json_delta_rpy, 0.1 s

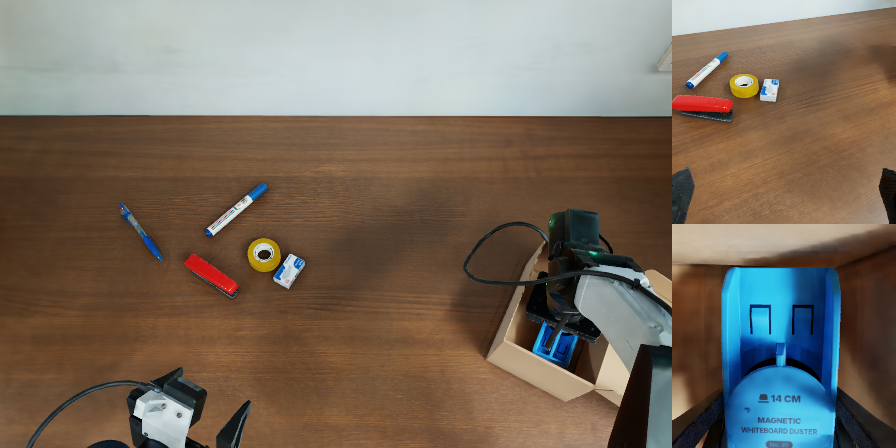R 330 -354 48, 13 -34 -93, -49 -84 24, 54. L 193 163 145, 82 -42 -39, -43 -90 6, 98. Camera 35 17 868, 49 -2 -87, -1 -100 2

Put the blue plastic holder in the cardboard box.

{"right": {"position": {"x": -0.7, "y": 0.1, "z": -0.4}, "grip": 0.14}}
